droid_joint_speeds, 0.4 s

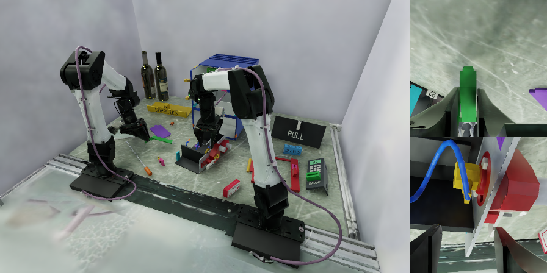R joints 50 118 98 -73 4 49, 219 -23 95, 2 -9 -100, 0 -100 9, 38. L joints 12 95 50 -60 15 -98, 222 274 43, -16 -33 -93, 90 34 -27, 12. Camera -447 -266 627, 77 29 -58, 35 -94 0

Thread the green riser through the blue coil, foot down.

[0.08, -0.14, -0.21, 0.22, -0.03, -0.59, 0.55, -0.17, 0.26, 0.25, 0.11, 0.14, 0.51, 1.00]
